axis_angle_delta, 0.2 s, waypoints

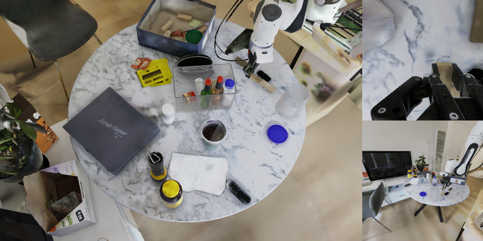R 457 -1 49, 3 1 -100, -99 -12 -3, 24. Camera 1200 360 1094, -30 -33 -89, -74 67 0

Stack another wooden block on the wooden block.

position: -2.5 -4.5 1.3; rotation: -0.26 0.96 0.06 1.8; gripper: 0.0
